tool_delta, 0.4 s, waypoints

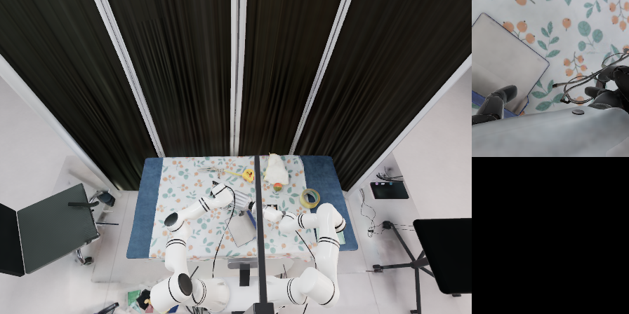R -5 1240 484, -32 94 -10, -86 -25 45, 84, tips -4 79 138, -11 149 141, -19 85 83, -35 87 75, -51 85 66. L -80 1248 499, -11 82 -56, 15 57 80, 0, tips -2 100 106, 16 108 137, 24 79 93, 38 81 81, 52 81 67. Camera 1362, 1 84 54, 100 -1 0

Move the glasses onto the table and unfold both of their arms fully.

R500497504500500500499t500500500i500500500 Lt500500500i500500500
